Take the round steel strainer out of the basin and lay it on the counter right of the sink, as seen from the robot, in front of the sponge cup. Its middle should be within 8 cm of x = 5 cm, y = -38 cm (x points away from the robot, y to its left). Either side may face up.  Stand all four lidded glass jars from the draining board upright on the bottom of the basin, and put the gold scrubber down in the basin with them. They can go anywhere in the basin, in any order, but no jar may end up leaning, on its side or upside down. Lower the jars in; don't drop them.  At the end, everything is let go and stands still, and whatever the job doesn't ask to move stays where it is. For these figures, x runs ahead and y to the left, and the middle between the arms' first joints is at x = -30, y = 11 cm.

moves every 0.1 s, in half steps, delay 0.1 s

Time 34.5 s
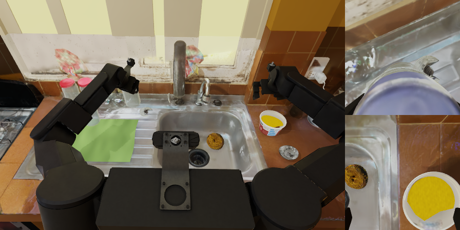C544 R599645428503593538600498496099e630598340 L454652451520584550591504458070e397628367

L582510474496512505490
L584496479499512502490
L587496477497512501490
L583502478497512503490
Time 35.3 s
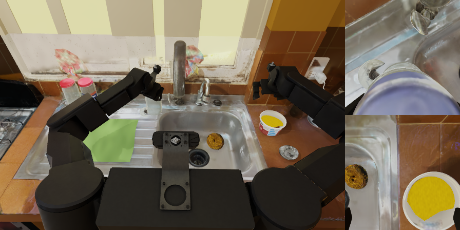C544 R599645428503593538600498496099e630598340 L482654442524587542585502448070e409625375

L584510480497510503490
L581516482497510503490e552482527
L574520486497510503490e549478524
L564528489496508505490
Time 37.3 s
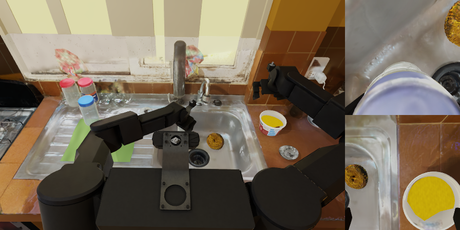C544 R599645428503593538600498496099e630598340 L517696434528590533575501434070e437640380

L508534496
L506532495
L506530495
L506530495
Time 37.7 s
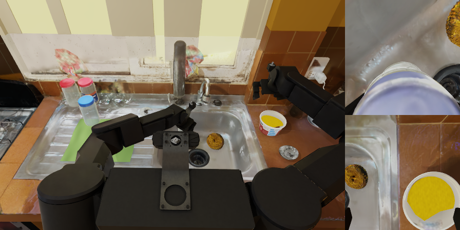C544 R599645428503593538600498496099e630598340 L517699435529590533576500435070e438642379

L506532495
L506532494
L504526493
L504520493
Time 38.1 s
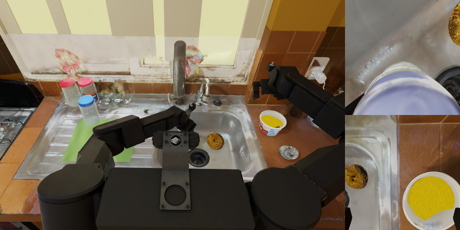C544 R599645428503593538600498496099e630598340 L518702435529590532576499435070e438643379

L504516495
L504514495
L506514495
L506510495
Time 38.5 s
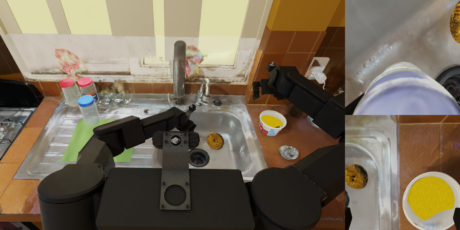C544 R599645428503593538600498496099e630598340 L518703434528590532576500435070e439644379

L503506497
L499504497
hold
hold
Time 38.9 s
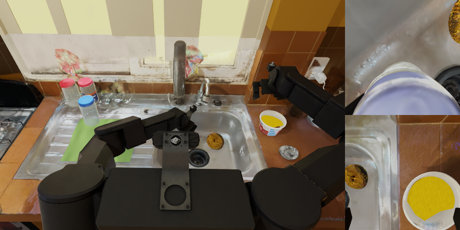C544 R599645428503593538600498496099e630598340 L518703434528591532575500434070e440644379

hold
L498500499500500500520
L498500499500500500520
L498496499498500499515
L498492499
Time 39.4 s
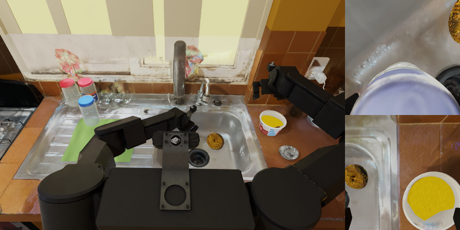C544 R599645428503593538600498496099e630598340 L518703434528591532575500434087e439644379

L497466495
L497442489501496498500
L489404482506492495500
L474380481508490496500
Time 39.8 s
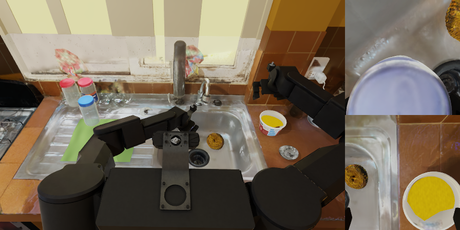C544 R599645428503593538600498496099e630598340 L517696431525592531579500438087e436642379

L455390482510488495500
L446410485510484495500e440482491
L436434482506482495500
L437444486506482495500
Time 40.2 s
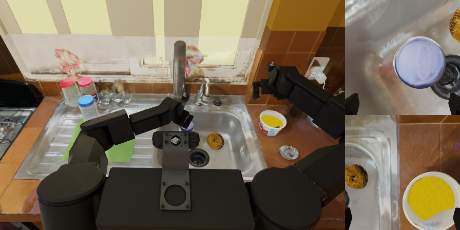C544 R599645428503593538600498496099e630598340 L506679429521590538586502449087e426638379

L434452490507482498500
L434454490507482498500
L460464494505490497500
L459462496505490497500e463462497
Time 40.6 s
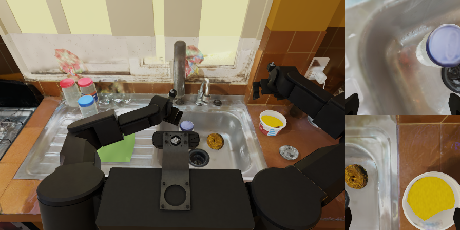C544 R599645428503593538600498496099e630598340 L494674427516589543592503460087e417635376

L445460495505484497500e456454494
L452464499508492502500
L451472497506490500500
L447472489504486499500
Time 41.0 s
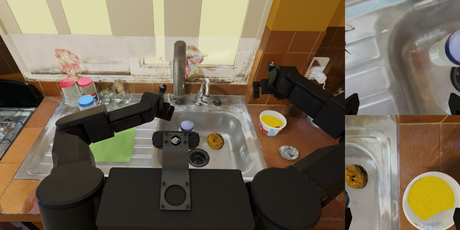C544 R599645428503593538600498496099e630598340 L485668427512587547595503470087e411629375

L459478491503492499500e465468491
L451474497504490499500e462460488
L442466496506486502500
L429466492506484500500
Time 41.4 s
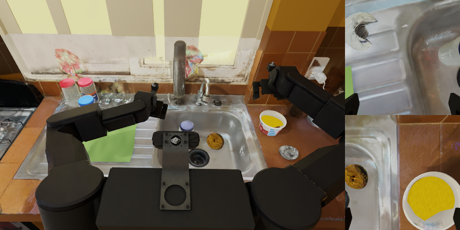C544 R599645428503593538600498496099e630598340 L476664426508587549598502479087e405625373

L422470494506482500500
L427468493504484499500
L430464497504484499500e455458475
L429462500507482498500e456456473
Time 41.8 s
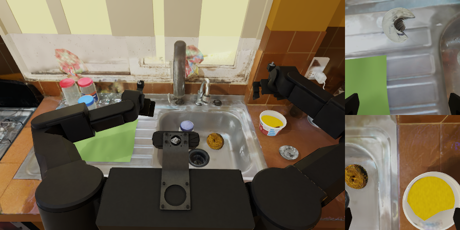C544 R599645428503593538600498496099e630598340 L461660425502586551600502492087e396621368

L427464500508484502500
L429476492504486501500
L429480492503484499500
L428476496505484497500
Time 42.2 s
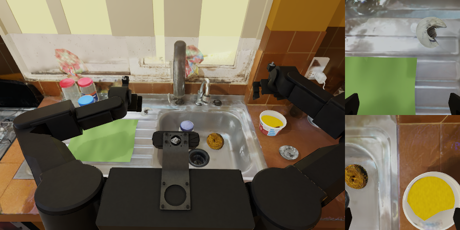C544 R599645428503593538600498496099e630598340 L447656425495584554600504504087e389616363

L429472499505484497500
L426476495504482499500e462476463
L424476495504482499500
L427472498504484499500
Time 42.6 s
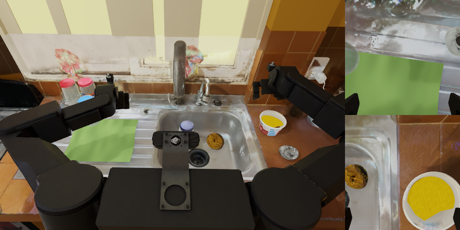C544 R599645428503593538600498496099e630598340 L433652425489582555599503516087e382613356

L430478497503484499500
L427478500504484499500
L449484501504488499500
L449484501503486499500
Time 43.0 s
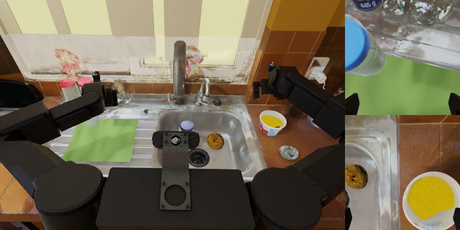C544 R599645428503593538600498496099e630598340 L421649425484581556597502525087e377611350

L454486500503488499500
L448484500503488499500
L458488499501490498500
L468492500501492498500
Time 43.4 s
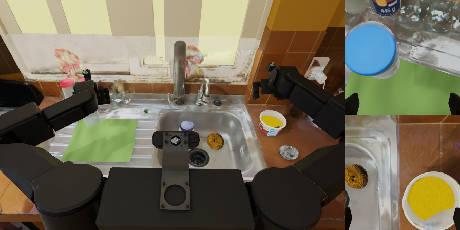C544 R599645428503593538600498496099e630598340 L415647425481581556595502530087e375610347

L472492502503494499500
L468490500503492499500
L467492498501492498500
L475494498501494498500
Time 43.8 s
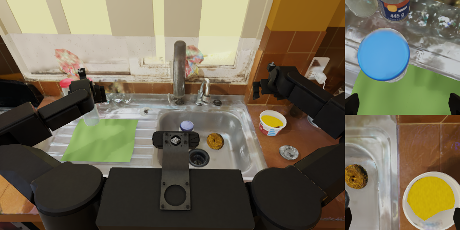C544 R599645428503593538600498496099e630598340 L411646425480580556595501533087e374610345

L473494498501492498500
L473496498501492498500
L475496498501494498500
L480496498e495488490
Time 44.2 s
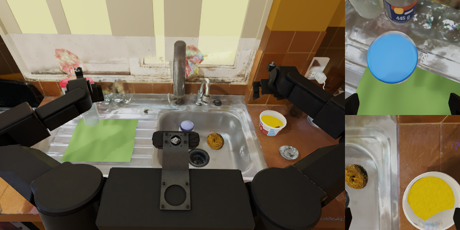C544 R599645428503593538600498496099e630598340 L409645425479580557594500535087e373609344

L484500497e495490494
L488496498
L489492501
L489494501
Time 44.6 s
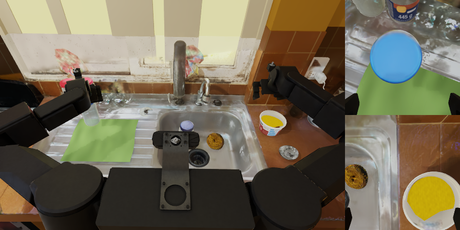C544 R599645428503593538600498496099e630598340 L408646425479580556594500535087e372609343

L489494501
L490496499
L494496500
hold
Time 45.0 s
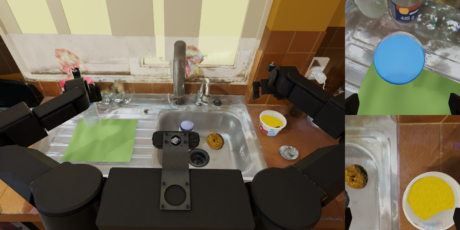C544 R599645428503593538600498496099e630598340 L407645425479580556593500536087e372608343

hold
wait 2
L493522502496506499500
L488544505494510498500
L480568504492504498500
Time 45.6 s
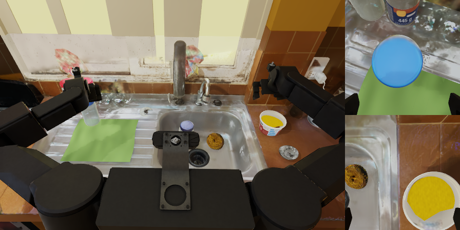C544 R599645428503593538600498496099e630598340 L406647426481580557595500532087e372610342

L483576507490500497500
L489566522492500498500
L489556534
L498542539
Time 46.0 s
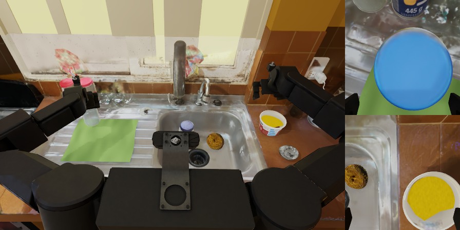C544 R599645428503593538600498496099e630598340 L402659430481582554595501532087e372614342

L499530537
L497516529
L500510519
L507506511
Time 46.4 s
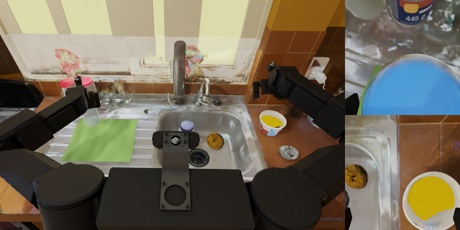C544 R599645428503593538600498496099e630598340 L400663435481582553595502532087e374616345

L512504508
L513504506
L513504506
L511504504499502497470
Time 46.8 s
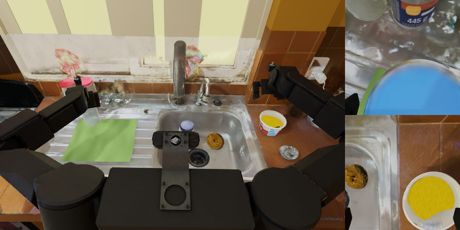C544 R599645428503593538600498496099e630598340 L399663436481583553595502532087e374616345

L511504504499502497470
L510504503499500497482e505514504
L510504503499500497489e503514503
L511502506503502499489
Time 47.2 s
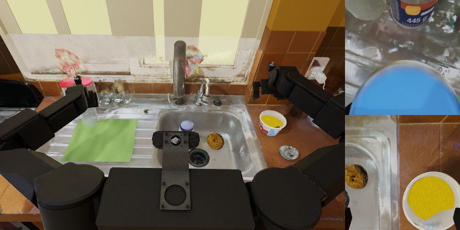C544 R599645428503593538600498496099e630598340 L400663436481583553595501533070e374617346

L508502501501502498489
L506500500
L504498499
L504484499
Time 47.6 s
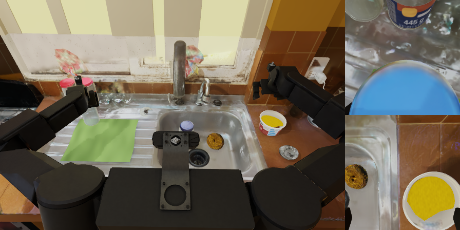C544 R599645428503593538600498496099e630598340 L401663436482583553595500532070e375618346

L503470499
L504450495
L504428493
L505442497506502502490
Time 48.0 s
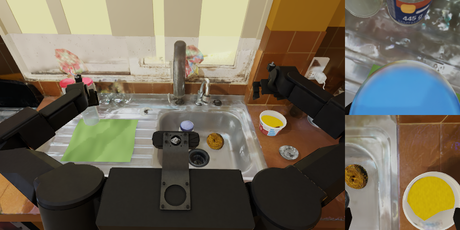C544 R599645428503593538600498496099e630598340 L403658435483585550595500532070e375616346

L494468500505500504490
L490492497
L490492497
L492490498
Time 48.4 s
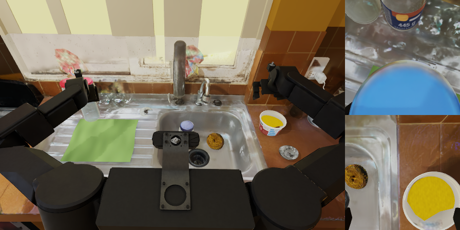C544 R599645428503593538600498496099e630598340 L403655435483584551595500531070e374614346

L492490498
L494492498
L496492499
L499494502
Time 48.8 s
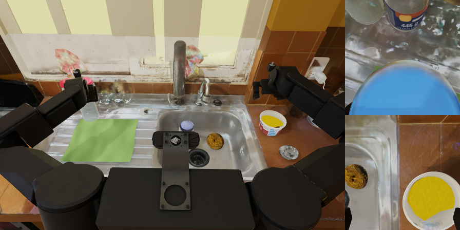C544 R599645428503593538600498496099e630598340 L402654435482584552595501532070e374614346

L500496500
hold
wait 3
L522500490500508500490
L546498481500516500490
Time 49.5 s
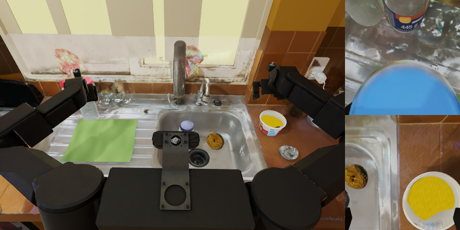C544 R599645428503593538600498496099e630598340 L403653435482583553595501531070e374613345

L565498472500522500490
L572500470500524500490
L573504469498524499490
L572506466498522499490
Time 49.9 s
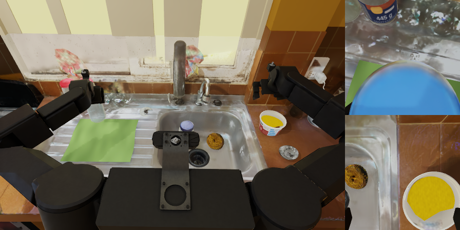C544 R599645428503593538600498496099e630598340 L415652430490583555599500517070e374613345

L571506468498524499490
L577506468498526499490
L577508470498524499490e510518514
L581508471498524499490e513520519
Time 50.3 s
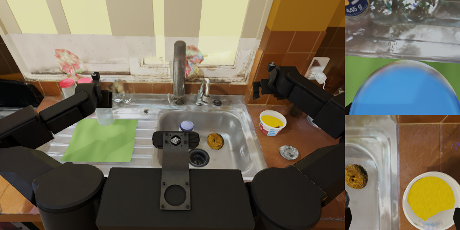C544 R599645428503593538600498496099e630598340 L426651424497582557600502503070e374614346

L589510472497526497490
L587504471499528497490
L582504472501526498490
L581504471498526499490
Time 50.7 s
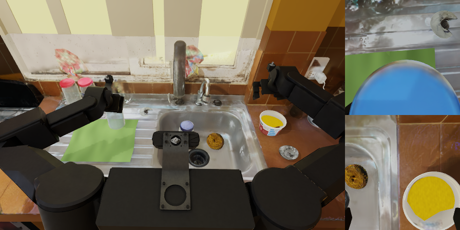C544 R599645428503593538600498496099e630598340 L440651419507583556599500488070e377616349

L584506472498526499490
L583502476501526498490
L583500476501528498490
L581500475501528498490
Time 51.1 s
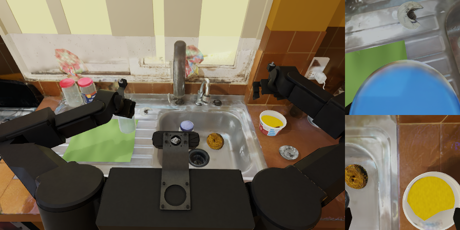C544 R599645428503593538600498496099e630598340 L454652414516583553596500472070e381617354

L581500475500526500490
L581500475500526500490
L583500476501528498490
L581500475499528497490
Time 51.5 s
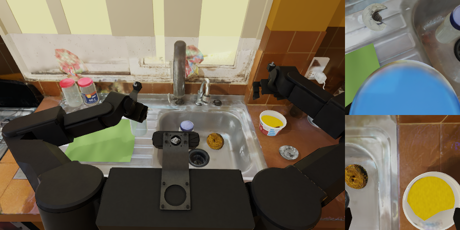C544 R599645428503593538600498496099e630598340 L468652410524583550590501456070e386618360

L581502475498528499490
L586502475498528499490
L581502475498526499490
L579502475498526499490
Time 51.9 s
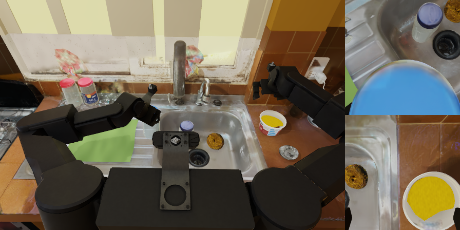C544 R599645428503593538600498496099e630598340 L482652405533583545581501441070e393620366

L579504477498528499490
L576504478499526497490
L575504482498524499490
L574506484498524499490e552496533
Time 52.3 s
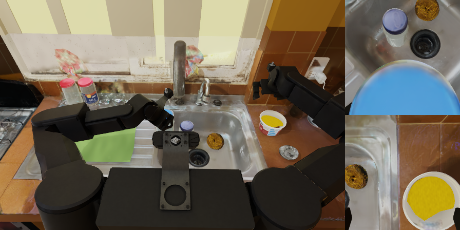C544 R599645428503593538600498496099e630598340 L496653400541583539568501427070e401620372

L576504486498524499490
L572504485497522501490
L576506484498522499490
L574504484498524499490
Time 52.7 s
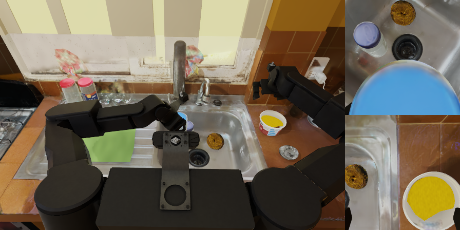C544 R599645428503593538600498496099e630598340 L510653396547582531554501416070e410620377

L572506483497522501490
L571508489497520501490
L576512486498524499490
L574518486496524499490
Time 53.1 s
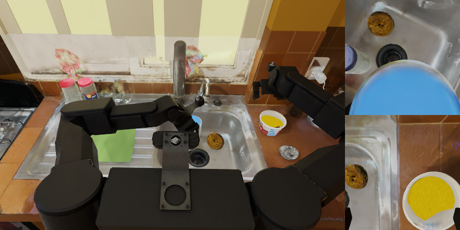C544 R599645428503593538600498496099e630598340 L523654391552582523538501408070e420620381

L567530488496522501490
L564540489497520501490
L557554487496520501490e551540506
L552562487496520501490e546546502
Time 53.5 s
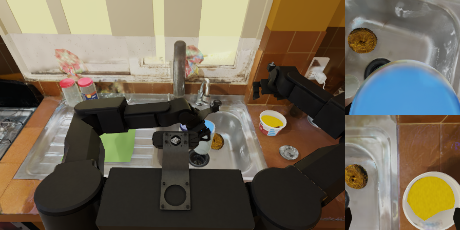C544 R599645428503593538600498496099e630598340 L535659388555582514521503402070e429623384

L541574490493516502490
L535574496495514503490
L526576498496512501490
L520580498496512501490
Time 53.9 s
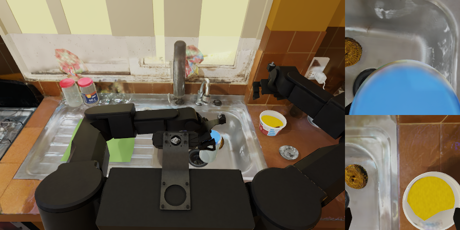C544 R599645428503593538600498496099e630598340 L541671387557582507509502400070e435629383

L514588494495512503490
L514586496495510503490e523550488
L514582496495508503490e523550488
L516574495494506500490
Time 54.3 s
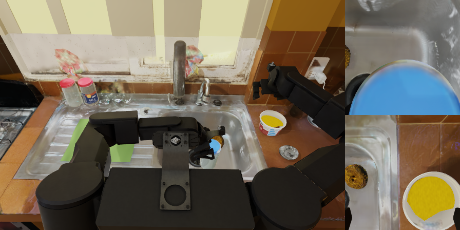C544 R599645428503593538600498496099e630598340 L542686386557582501500501400070e437635382

L514562496496506501490
L513550498497506501490
L511532497
L510530495
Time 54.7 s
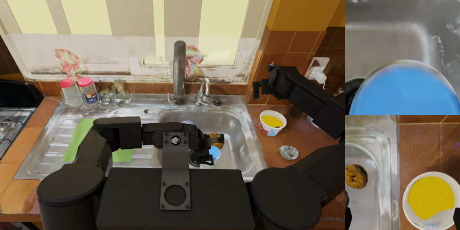C544 R599645428503593538600498496099e630598340 L543695387556583499496501400070e439639381

L511530491
L509532490496502501490
L510530488
L511524493
